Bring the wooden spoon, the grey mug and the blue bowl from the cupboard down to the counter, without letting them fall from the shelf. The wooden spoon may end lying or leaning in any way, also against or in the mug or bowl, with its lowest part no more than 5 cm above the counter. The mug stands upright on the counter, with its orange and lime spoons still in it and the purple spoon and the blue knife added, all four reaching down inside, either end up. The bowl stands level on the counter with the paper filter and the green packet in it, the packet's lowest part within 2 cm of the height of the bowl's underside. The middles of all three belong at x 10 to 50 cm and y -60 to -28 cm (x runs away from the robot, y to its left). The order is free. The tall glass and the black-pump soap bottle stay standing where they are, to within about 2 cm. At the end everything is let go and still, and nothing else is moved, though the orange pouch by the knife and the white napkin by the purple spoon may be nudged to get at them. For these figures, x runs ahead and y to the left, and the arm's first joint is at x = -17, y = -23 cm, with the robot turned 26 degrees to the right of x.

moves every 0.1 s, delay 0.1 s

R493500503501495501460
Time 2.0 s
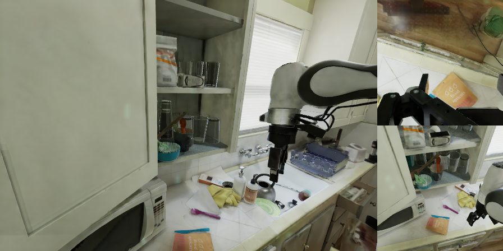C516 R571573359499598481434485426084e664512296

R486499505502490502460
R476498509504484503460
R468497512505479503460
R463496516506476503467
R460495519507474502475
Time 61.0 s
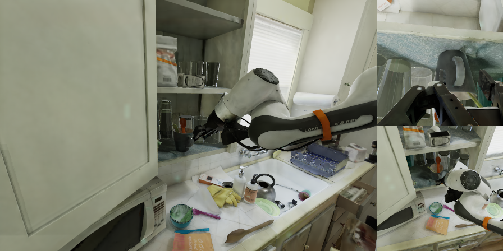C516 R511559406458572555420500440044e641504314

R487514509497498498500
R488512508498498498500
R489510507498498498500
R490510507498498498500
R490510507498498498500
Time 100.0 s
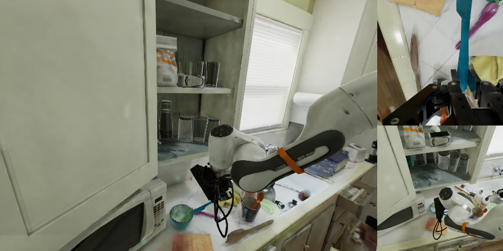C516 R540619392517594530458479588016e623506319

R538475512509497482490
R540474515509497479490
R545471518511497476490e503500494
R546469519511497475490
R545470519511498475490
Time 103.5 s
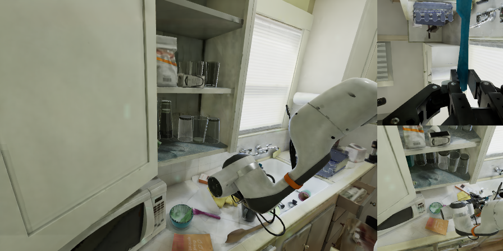C516 R589597419574515566434499575015e617508331

hold
hold
R500502499
R499503499
R499503499
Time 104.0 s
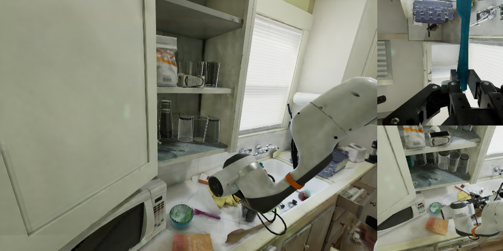C516 R589596419574514566433500575015e617508330

R499503500
R499503500
R499503500
R500502500
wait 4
R500513500499501501490
R500525500
R499539500
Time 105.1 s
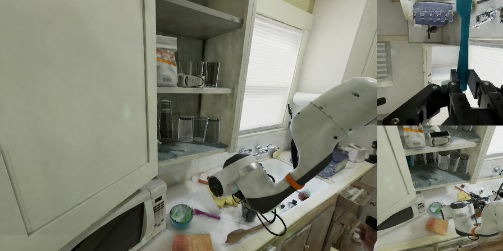C516 R589597419574515566433500575015e617508331

R499550501499500502490
R498556502
R497553504
R496541505
R495534506503499499490
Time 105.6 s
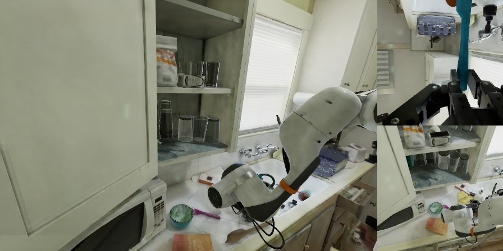C516 R590613417574520564435501576015e613511340

R493528506503499499490
R492523506504499499490
R492519506504499498490
R492514506504498498490
R492511506504498498490e485512513
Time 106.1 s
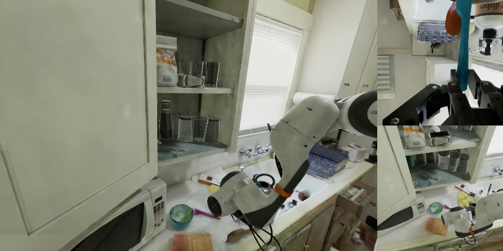C516 R591623417574521563435501576015e610515348

R492509506505498498490e485511511
R492509506505498498490
R492510505504498498490
R493511505504498498490
R493509506504498499490
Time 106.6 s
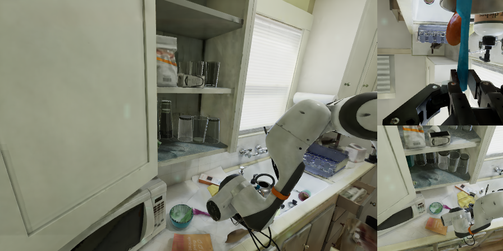C516 R591626417575520563435501576015e608517350

R493506506504498499490
R493503506504498498490
R493501506504498498490
R493500506504498498490
R493500506504498498520
